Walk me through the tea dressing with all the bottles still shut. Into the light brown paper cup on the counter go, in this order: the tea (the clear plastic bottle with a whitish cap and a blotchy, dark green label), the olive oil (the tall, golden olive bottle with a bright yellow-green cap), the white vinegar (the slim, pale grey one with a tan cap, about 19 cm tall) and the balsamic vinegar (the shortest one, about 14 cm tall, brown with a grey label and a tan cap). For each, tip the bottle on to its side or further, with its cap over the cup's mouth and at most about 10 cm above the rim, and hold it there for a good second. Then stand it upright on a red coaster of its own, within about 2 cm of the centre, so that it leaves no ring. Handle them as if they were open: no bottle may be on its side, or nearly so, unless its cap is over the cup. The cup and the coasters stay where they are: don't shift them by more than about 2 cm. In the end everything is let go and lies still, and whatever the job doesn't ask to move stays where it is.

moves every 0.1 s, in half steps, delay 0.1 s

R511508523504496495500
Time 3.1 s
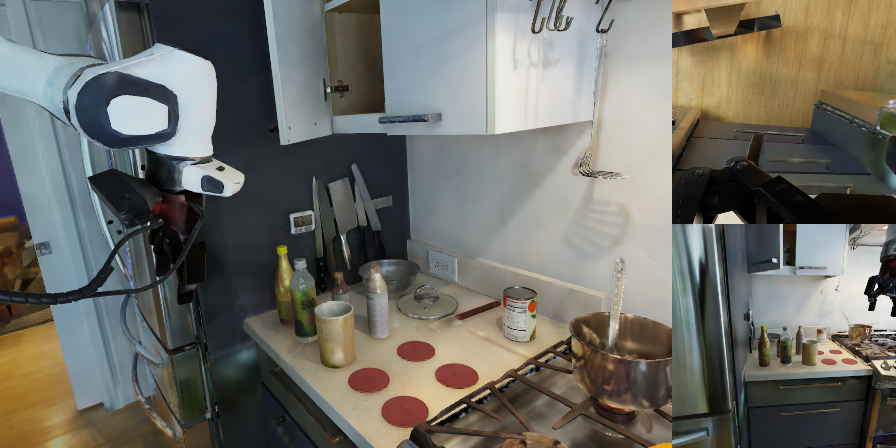C515 R431564407475596509439477576088e368475314

R522516546511492492500
R532524571515488487500
R536532586518484486500
R537534594518482486500
R527526573513486491500
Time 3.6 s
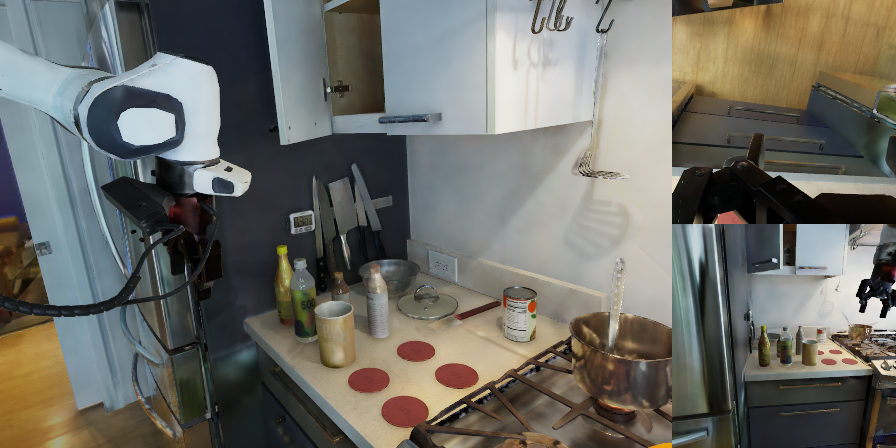C515 R436567415481597514434477571088e371473317

R528524576515486492500
R533520583516486490500
R539518594520484487500
R532514580516486490500
R533516583516484490500
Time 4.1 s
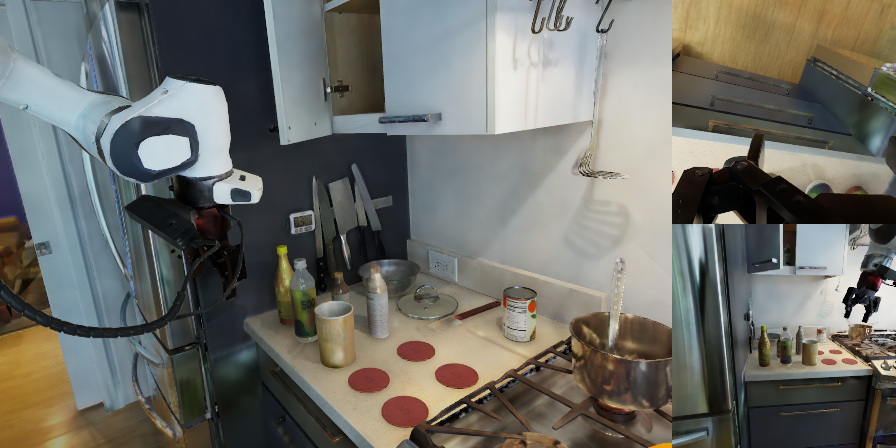C515 R441572428488597522427476564088e378471325

R537518589517484488500
R541520598520482485500
R533518583516486490500
R535520584516486490500
R539520588518486486500
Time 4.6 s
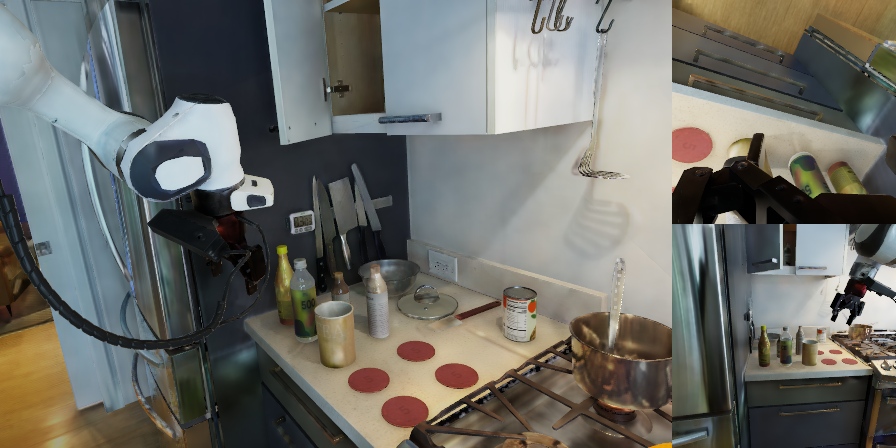C515 R446577441493595530420477555088e385469334

R544520597519484485500
R536516582515486487500
R538518585515486487500
R541518589517486484500
R546520598519484483500
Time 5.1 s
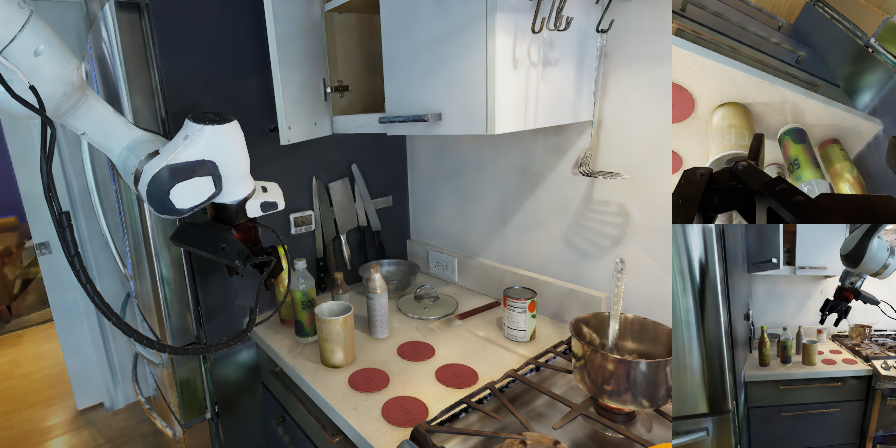C515 R452581455499592539414479547088e391469344

R538518583516486486500
R540520586514486485500
R543520590516486481500
R545520600517486479500
R538516585515488483500
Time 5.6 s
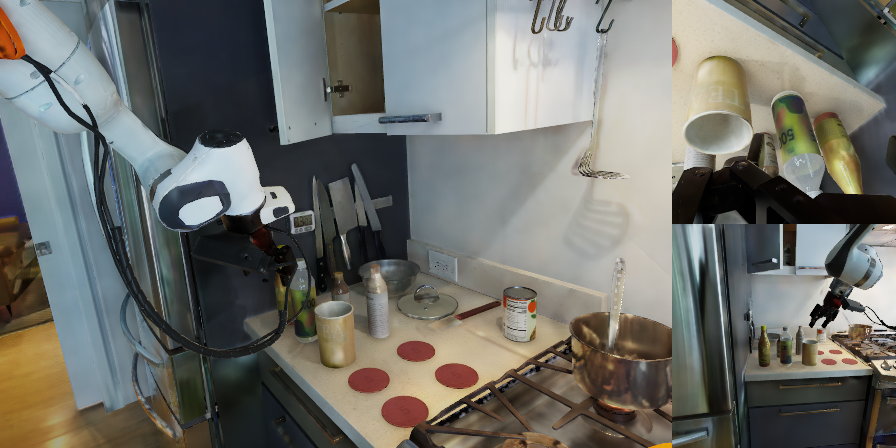C515 R457585468504588548409484538088e396471357

R539518590513488482500
R539516593514488480500
R539514594515488478500
R535514588514488480500
R528510565510492485500
